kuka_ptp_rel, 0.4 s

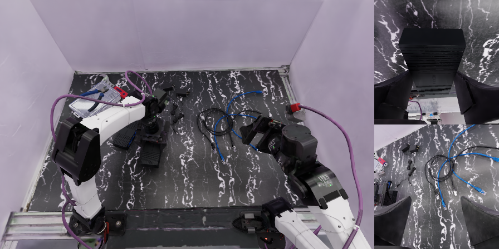R joints 20 34 47 -37 12 32, 228 -235 249, 91 12 -39, -5 -91 -40, 86. L joints -32 109 86 -66 -1 -25, 269 117 70, 1 0 -100, -13 -99 0, 65. Camera -117 -14 843, 53 -1 -84, -2 -100 0

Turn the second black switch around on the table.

L: PTP_REL {A1 -3.35, A2 -0.56, A3 -0.88, A4 0.20, A5 0.00, A6 32.88}
L: GRIP(40.1)
